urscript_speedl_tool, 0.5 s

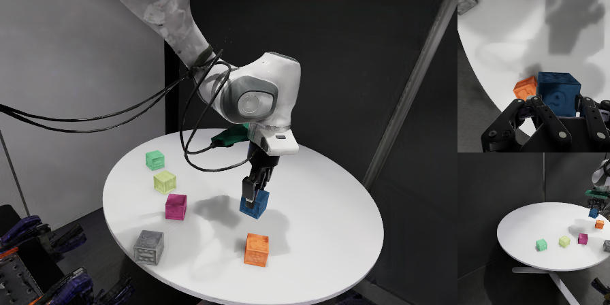R 108 383 499, -1 100 0, 52 1 85, 49. Camera 517, 5 45 89, 99 -11 0

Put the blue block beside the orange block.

speedl(in_tool([-0.110, -0.049, 0.007, 0.00, 0.01, 0.06]), a=5)
rq_move(229)
